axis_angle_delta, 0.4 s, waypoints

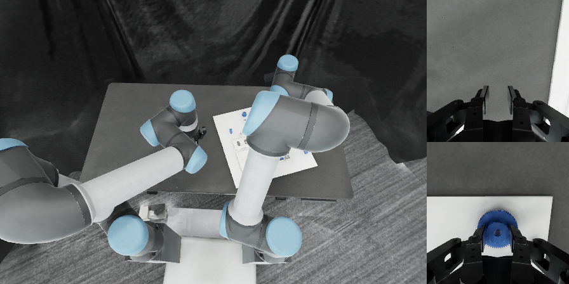R 619 -310 47, 1 0 -100, 27 -96 0, 31. L 372 71 138, 0 0 -100, 28 -96 0, 27. Camera -92 -42 1046, 46 2 -89, 1 -100 -2

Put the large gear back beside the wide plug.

right position: -0.1 0.0 -0.8; rotation: 0.11 0.99 0.03 0.2; gripper: 0.0
left position: 0.0 0.0 0.0; gripper: 2.7
